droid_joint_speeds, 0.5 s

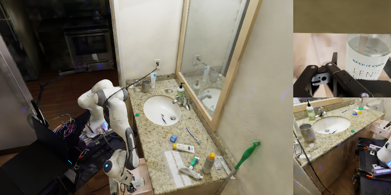R joints -90 45 -23 -111 72 138 -132, 573 -176 -116, 24 34 -91, -80 60 1, 73. Camera 1041 -589 1211, -49 58 -64, 76 64 0

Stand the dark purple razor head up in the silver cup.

[0.34, -0.64, -0.35, -0.31, -0.63, -0.07, 0.67, 0.23]
